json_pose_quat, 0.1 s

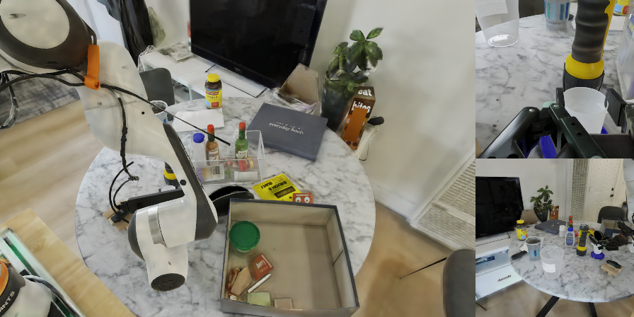R 432 0 72, 63 72 -30, 76 -65 2, 47. Camera 130 -470 743, 58 40 -71, 58 -81 2
{"arm": {"position": [0.432, 0.000, 0.072], "rotation": [0.239, -0.731, -0.342, -0.540], "gripper": 0.047}}

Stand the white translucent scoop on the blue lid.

{"arm": {"position": [0.428, 0.001, 0.059], "rotation": [0.249, -0.731, -0.335, -0.541], "gripper": 0.007}}
